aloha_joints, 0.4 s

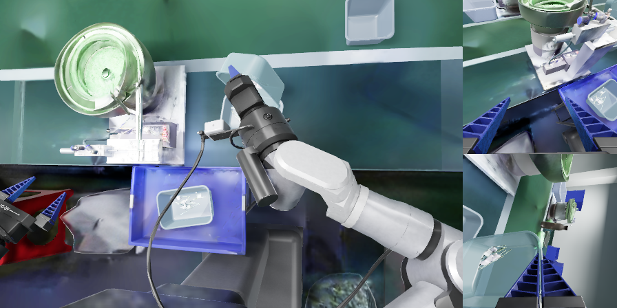R joints -48 -62 52 -122 -13 42 -121, 508 -76 244, 74 50 -45, 37 26 89, 5. L joints 53 42 44 -124 109 49 146, 235 419 199, 75 -30 -59, -36 -93 2, 103. Camera 304 -203 853, 4 20 -98, 2 -98 -20
[0.920, 0.732, 0.774, -2.167, 1.898, 0.863, 2.540, 1.00, -0.831, -1.075, 0.911, -2.126, -0.234, 0.740, -2.112, 0.05]

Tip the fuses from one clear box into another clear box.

[0.920, 0.732, 0.774, -2.167, 1.898, 0.863, 2.540, 1.00, -0.760, -1.029, 0.938, -2.201, -0.027, 0.811, -2.143, 0.00]
